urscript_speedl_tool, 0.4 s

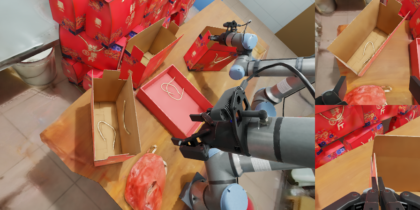R 616 601 879, -19 67 72, 95 -4 29, 3. L 213 363 129, -36 88 30, 64 0 76, 87. Camera 911, 33 84 43, 93 -36 0

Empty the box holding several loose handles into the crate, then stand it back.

speedl(in_tool([0.002, 0.000, -0.002, 0.00, 0.00, 0.01]), a=5) # right
rq_move(139) # right
speedl(in_tool([0.000, 0.000, 0.000, 0.00, 0.00, 0.00]), a=5) # left
rq_move(0) # left
